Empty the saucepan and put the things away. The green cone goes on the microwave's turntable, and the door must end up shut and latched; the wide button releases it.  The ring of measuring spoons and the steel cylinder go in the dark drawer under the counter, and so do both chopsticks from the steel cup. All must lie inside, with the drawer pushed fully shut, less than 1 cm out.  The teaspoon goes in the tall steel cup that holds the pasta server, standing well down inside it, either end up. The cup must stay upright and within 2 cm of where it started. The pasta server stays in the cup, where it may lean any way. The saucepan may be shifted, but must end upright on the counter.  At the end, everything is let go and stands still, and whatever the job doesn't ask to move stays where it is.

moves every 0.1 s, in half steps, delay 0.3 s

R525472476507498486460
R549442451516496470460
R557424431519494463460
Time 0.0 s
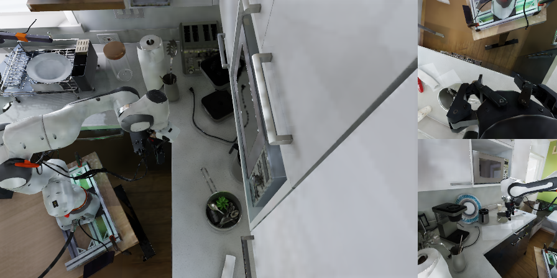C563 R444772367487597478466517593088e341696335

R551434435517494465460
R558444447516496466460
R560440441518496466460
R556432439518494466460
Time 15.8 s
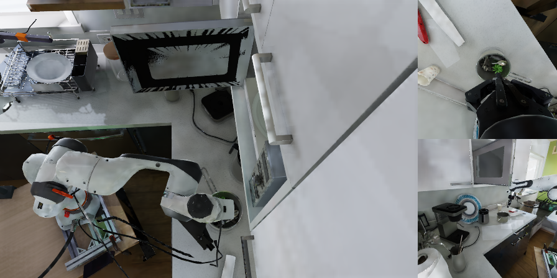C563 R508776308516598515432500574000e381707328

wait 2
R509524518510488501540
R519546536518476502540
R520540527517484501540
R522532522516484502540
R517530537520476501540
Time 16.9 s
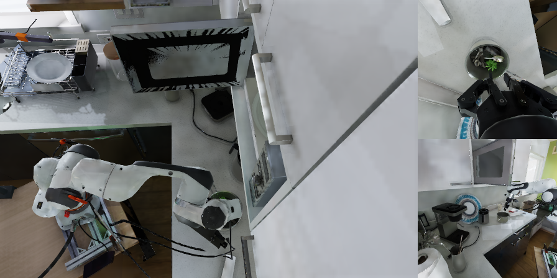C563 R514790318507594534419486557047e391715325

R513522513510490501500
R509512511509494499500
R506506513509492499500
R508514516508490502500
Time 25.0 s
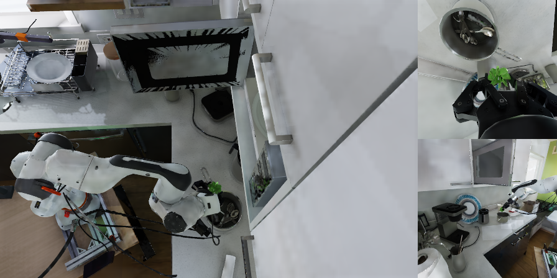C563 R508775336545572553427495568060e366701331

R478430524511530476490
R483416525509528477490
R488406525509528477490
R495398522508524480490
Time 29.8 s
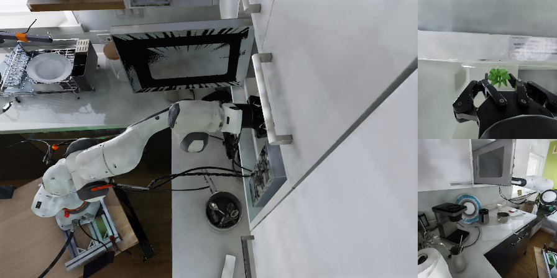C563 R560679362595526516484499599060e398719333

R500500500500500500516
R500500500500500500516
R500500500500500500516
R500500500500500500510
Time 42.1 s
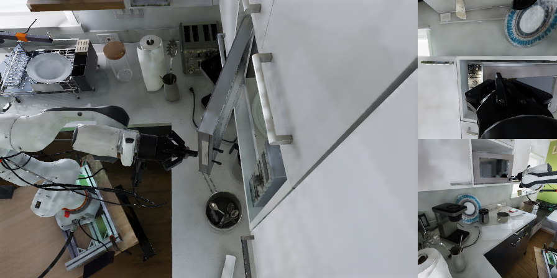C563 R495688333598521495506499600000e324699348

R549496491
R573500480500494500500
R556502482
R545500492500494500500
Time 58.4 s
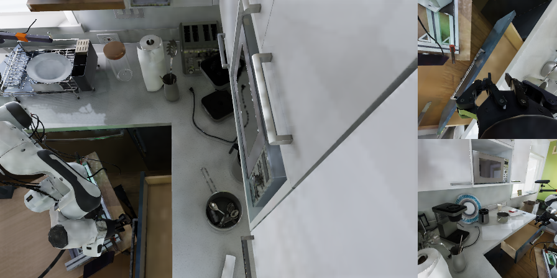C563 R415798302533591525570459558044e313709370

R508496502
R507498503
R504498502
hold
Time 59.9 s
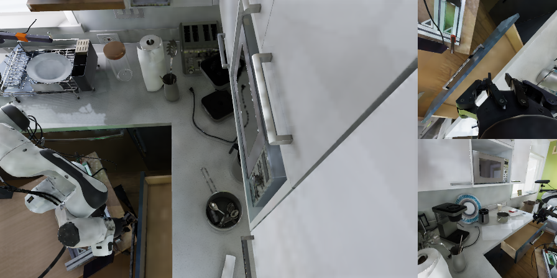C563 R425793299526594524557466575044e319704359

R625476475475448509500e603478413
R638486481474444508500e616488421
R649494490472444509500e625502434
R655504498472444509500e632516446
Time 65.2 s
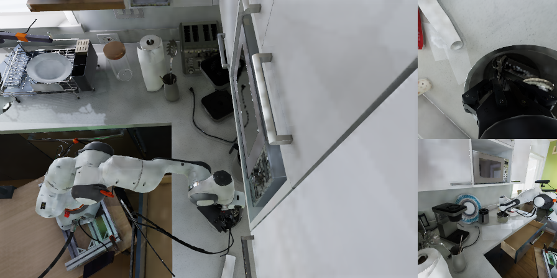C563 R521822309508596474437525573015e401722332

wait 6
R499470506
R497440509
R494406513
R494398513
R482402512
R471404514
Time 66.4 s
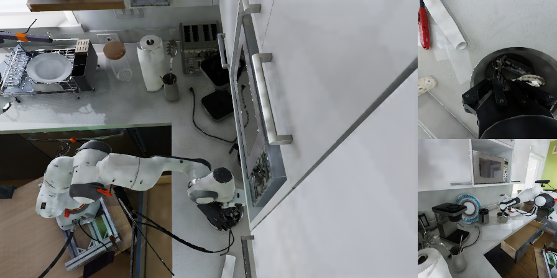C563 R521811310509596473437526573014e398719333

R476444511
R491486504
R502516499
R503508498
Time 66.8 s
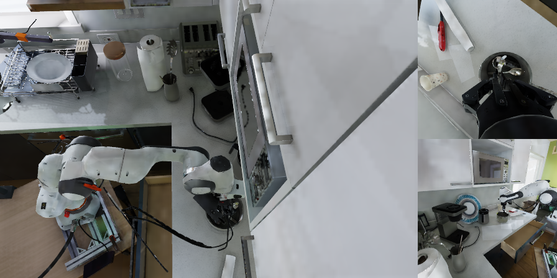C563 R517791313509596474437526573014e393715334

R498494501
R497496499
hold
hold
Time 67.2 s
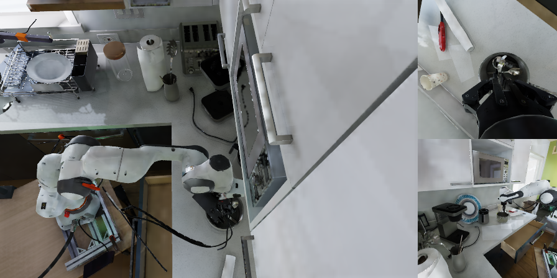C563 R517793313508596474437526573014e392714334

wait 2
R473500513504498499490
R446500526507496500490
R427498534510496501490
R454498521507498500490
R459504518507496500490
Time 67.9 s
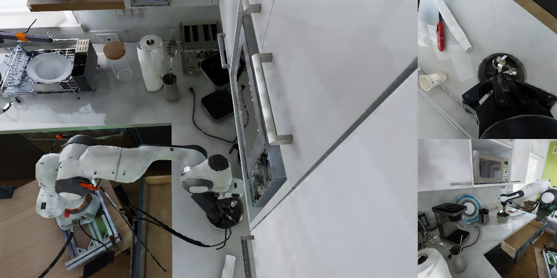C563 R512793315508597476436523573014e388711334

R451506523509496499490
R428500533511496498490
R451494520506496498490
R456504517507496500490
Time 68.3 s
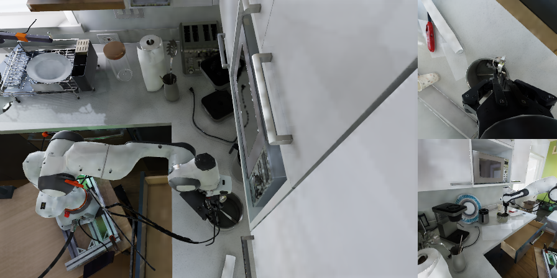C563 R502794320508598482434519573014e378705335

R451510523510496501490
R431508529512496499490
R451498520506498498490
R458510516506498498490
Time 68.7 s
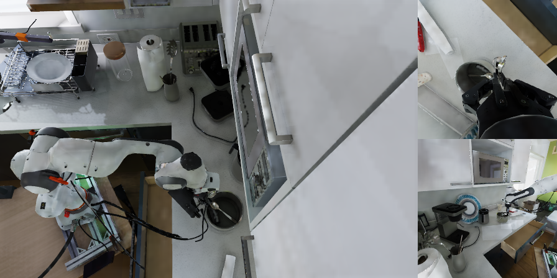C563 R491794325509599488432514572014e368701335

R451522520507496500490
R432524524509496499490
R453508516506498498490
R459514515506498498490
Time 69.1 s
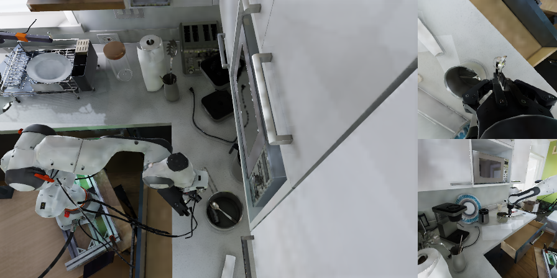C563 R480796330509599494430511571014e358698336

R452524518507498500490
R433532522507496500490
R455516515
R461516514504498499490
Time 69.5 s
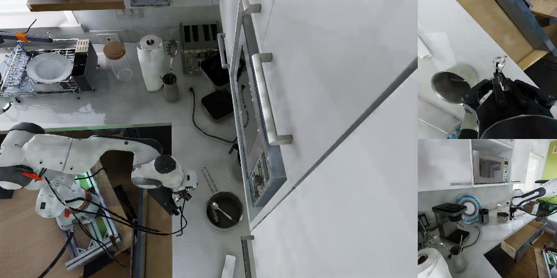C563 R470800333509600498429508570014e349697337

R452524515507498500490
R432530521509498499490
R455516515505498497490
R461516514506498498490
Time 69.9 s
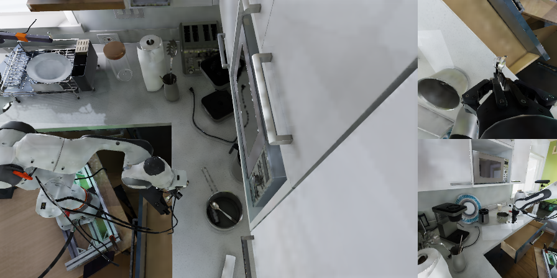C563 R459805336509600502427505569014e341696338

R453526516507498500490
R436536519507496500490
R458520516
R470528513504498499490
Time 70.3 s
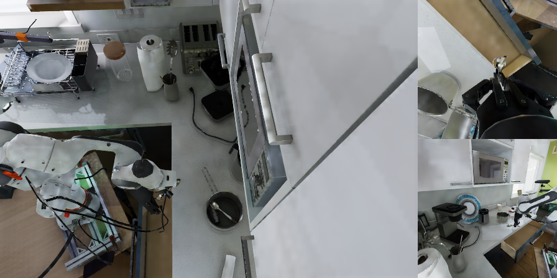C563 R449810339509599506426502568014e333697338

R470544513507498500490
R457562514507498500490
R475538509
R490538507
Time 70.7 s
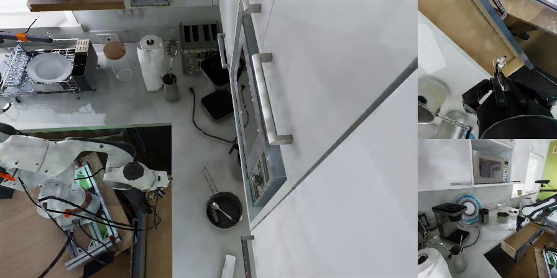C563 R440817342509599510425500566014e328697337

R496552505
R493578504
R498550504
R502542503
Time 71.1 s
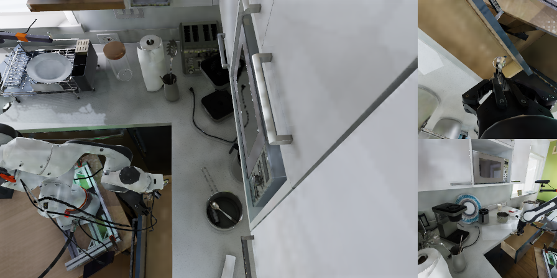C563 R436827344509599511425500566014e331697336

R501552502
R500578500
R503554501
R505542504
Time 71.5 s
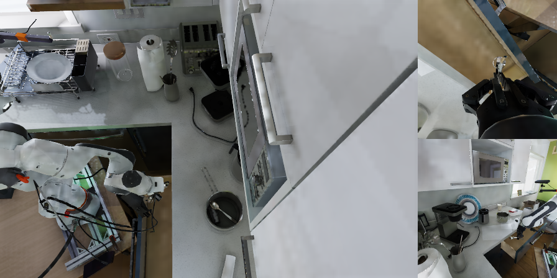C563 R435838344509599511425500566014e342697337

R502550503
R500572500
R504554499
R508534504
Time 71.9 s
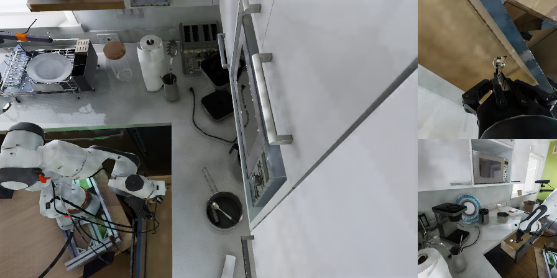C563 R435850344509599512425499566014e356698338

R504528502
R500538500
R504532499
R504520502
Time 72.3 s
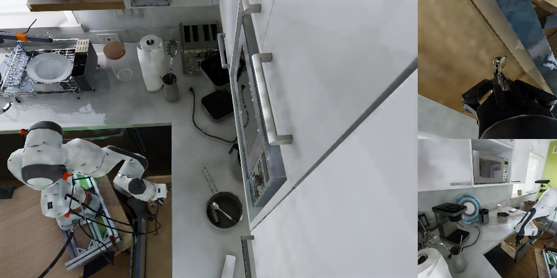C563 R435860344509599511425500566014e369701341

R502514499
R500514500
R503516501
R503516501
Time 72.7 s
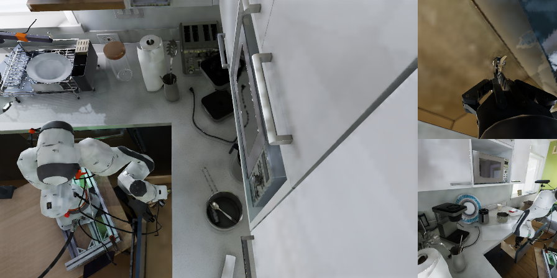C563 R435865344509599511425500566014e376704343

R502516499
R502508499
hold
hold
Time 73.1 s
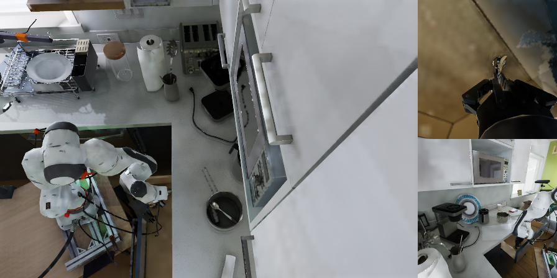C563 R435868344509599511425500566014e379706343

hold
hold
R501500502502500499515
R501500502502500499515
R500500500500500500515
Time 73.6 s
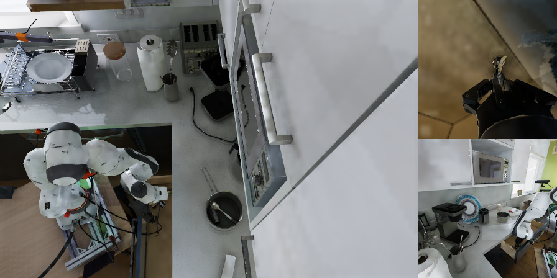C563 R436868344509599511425500566014e380707343

R499502498500500500507
hold
hold
hold
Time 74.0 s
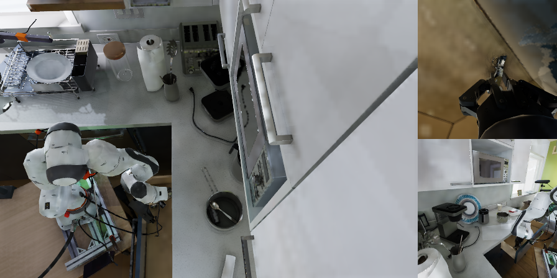C563 R436868344510599512425500566029e380707343

hold
hold
hold
hold
R498466501
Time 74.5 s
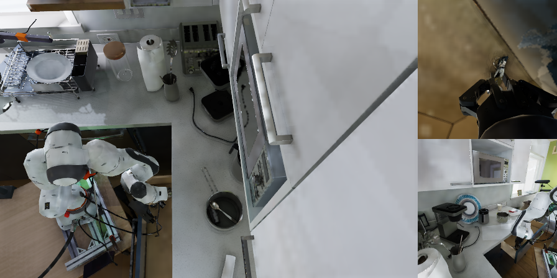C563 R436868344510599512425500566029e380706343

R498434501
R493410504
R488414503
R492424496
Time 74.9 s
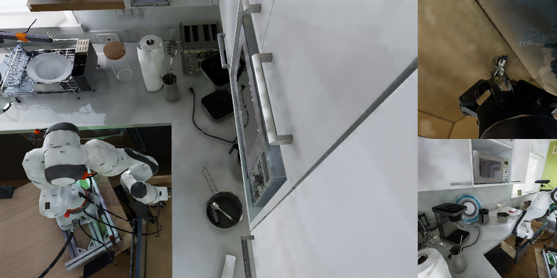C563 R437863344511599512425500566029e374704341

R493422497
R494408499
R496396501
R517396493498490504513
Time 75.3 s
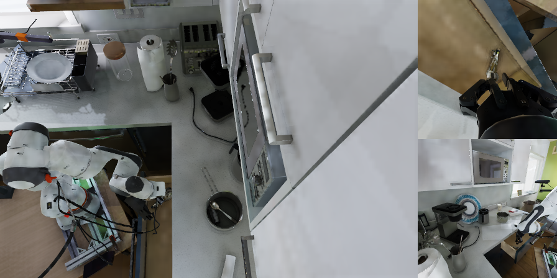C563 R436845344511599512425500566029e350697337

R536404486496480508513
R559426477496470512510
R567442475496464512500
R572454474496464512500
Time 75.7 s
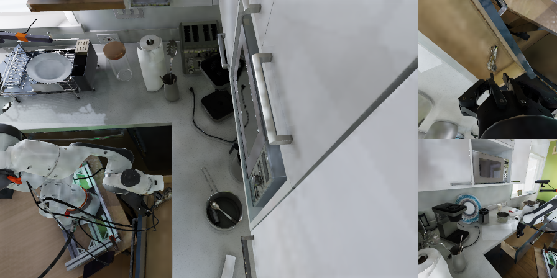C563 R440824343509599512420500560041e336697335

R571454477495464511500
R568450476495464511500
R569450474495464511500
R571452473494464513500
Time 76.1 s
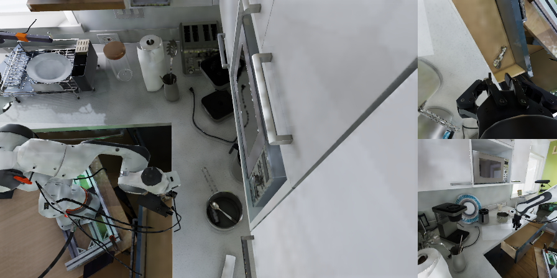C563 R455812338498600509407495536042e347697335

R572452474494466513500
R567460475495470511500
R562468474496474508500
R553476475496476508500
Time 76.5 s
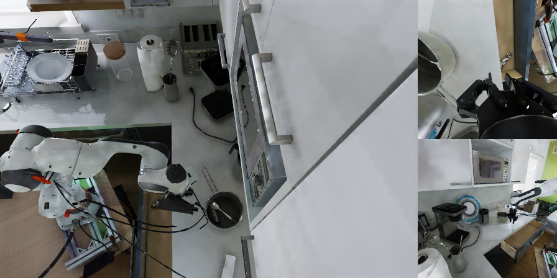C563 R470803334489599505401489509042e362699335

R556482472496478508500
R561486469497480507500
R564490467497482507500
R539494476496490505500
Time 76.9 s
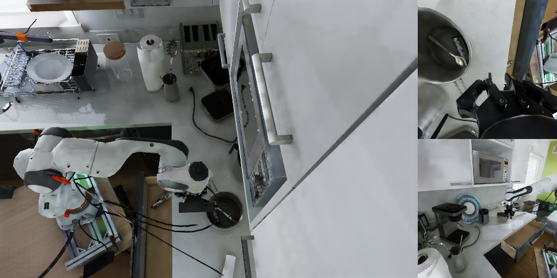C563 R482797329484599500402484491042e376704336

R538498477495492503500
R547504474497488502500
R560508468498488504500
R543508474499492506500
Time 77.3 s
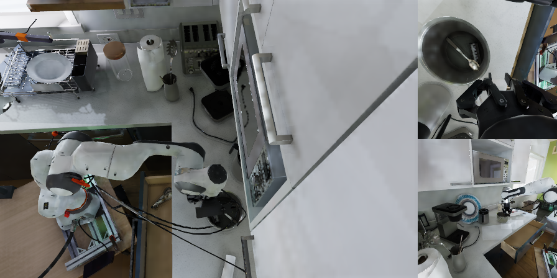C563 R493797324482598497404481481042e389712335

R529500483498494504500
R526494485497494502500
R528502481497494502500
R525506483
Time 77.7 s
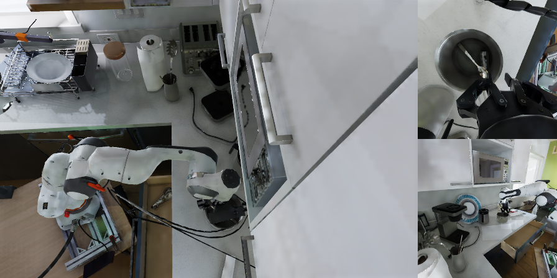C563 R503799320480598495406479474042e398719334

R517500486498498501500
R511496491
R509498492498498501500
R512500492497496502500
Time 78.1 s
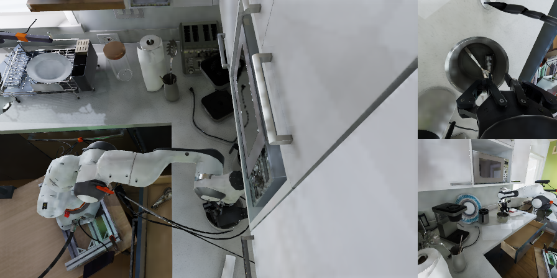C563 R508800317479598494407479471042e403725333

R512500490
R511500491
R504498492
R499496496
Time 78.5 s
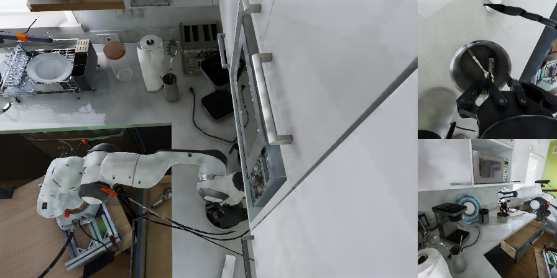C563 R511801316479598493408478469042e406728333

R499496498
R499496498
R498496497
R498498497
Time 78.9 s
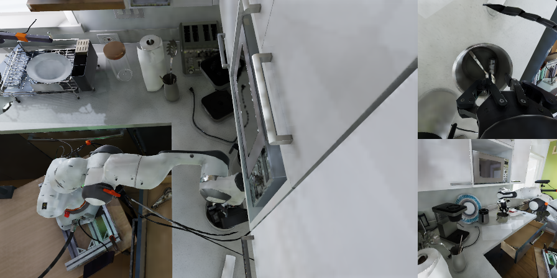C563 R512801315479598493408478469042e407730333

R499498498
hold
hold
hold
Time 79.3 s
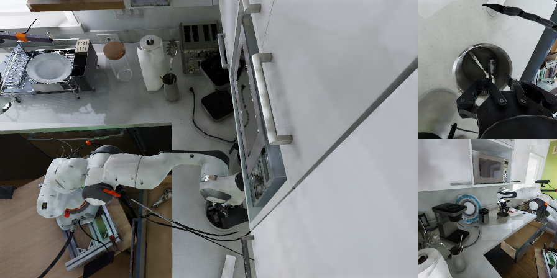C563 R512801315479597492408477469042e408732333

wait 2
R496530498496498512500
R491560494492500524500
R498568494492500524500
R504552495496500512500
R501528497499500506500
R497528499
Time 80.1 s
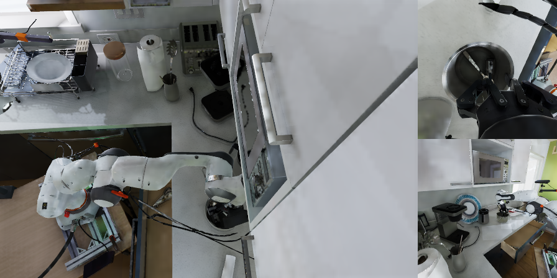C563 R510812314466593488412464470042e413739333

R499532498498500504500
R499526498
R500516500
R499516498
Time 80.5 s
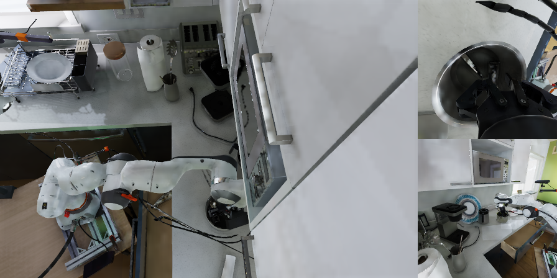C563 R510818314463592487413461471042e417748333

R499512498
R497512499
R497512499
R497516499
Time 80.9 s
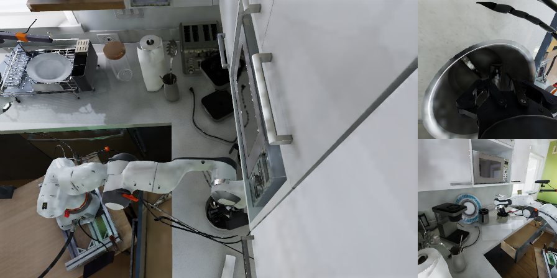C563 R509821313462592486413460471042e417748333

R499514498
R500506500
hold
hold
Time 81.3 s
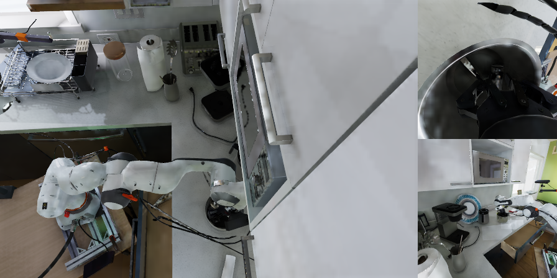C563 R509824313462592487413460471042e417747333

hold
hold
hold
hold
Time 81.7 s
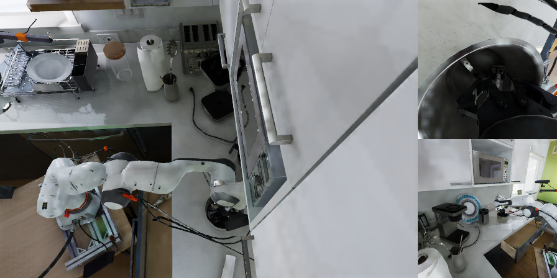C563 R509824313463592487413460471042e417747333

R500500500500500500460
R500500500500500500460
R500500500500500500461
R500500500500500500467
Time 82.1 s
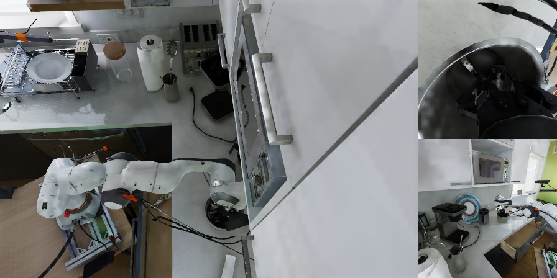C563 R509824313463592487413460471039e417747333

R500500500500500500467
R500500500500500500467
hold
hold
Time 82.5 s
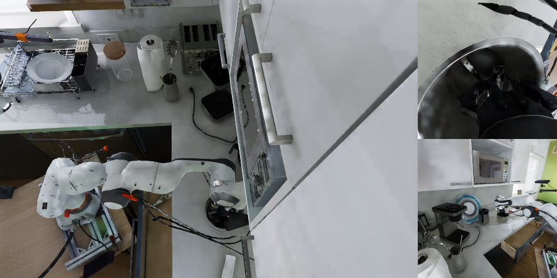C563 R509824313463592487413460471033e416746333

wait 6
R504500495500484500490
R505498489500468500490
R507498488500462500490
R506498487500464500490
R507498486500464500490
R508500487500464500490
R508482494500470500490
